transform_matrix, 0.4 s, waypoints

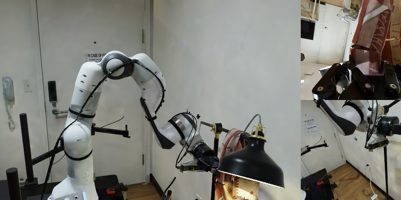R 528 -313 276, 17 -97 -18, 96 20 -19, 55. Camera -24 -1216 850, 26 93 -26, 96 -27 0
matrix: -0.225 0.959 0.170 0.528 0.139 0.204 -0.969 -0.313 -0.964 -0.195 -0.180 0.276; gripper: 0.055

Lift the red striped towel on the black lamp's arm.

matrix: -0.139 0.976 0.165 0.542 0.097 0.179 -0.979 -0.319 -0.985 -0.121 -0.120 0.267; gripper: 0.015
